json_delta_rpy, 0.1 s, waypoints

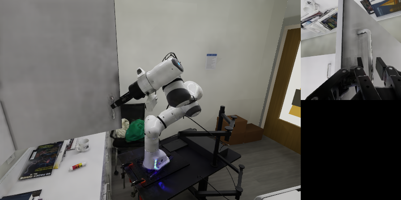R 340 206 625, 56 -60 -57, 73 68 -1, 28. Camera 563 863 857, -51 -81 -29, -84 54 0

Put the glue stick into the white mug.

{"arm": {"position": {"x": 3.7, "y": -2.6, "z": 0.4}, "rotation": {"roll": -0.3, "pitch": -0.9, "yaw": 0.7}, "grip": 0.31}}
